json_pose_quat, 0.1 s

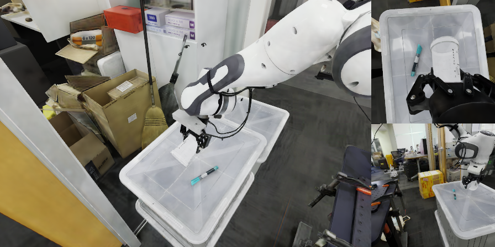R 705 -18 76, 7 34 -94, 99 -15 3, 73. Camera 389 405 729, 45 -56 -70, -81 -58 -5
{"arm": {"position": [0.705, -0.018, 0.076], "rotation": [0.106, -0.743, -0.645, -0.142], "gripper": 0.073}}

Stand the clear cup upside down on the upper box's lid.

{"arm": {"position": [0.694, -0.037, 0.087], "rotation": [0.034, -0.740, -0.670, -0.038], "gripper": 0.072}}
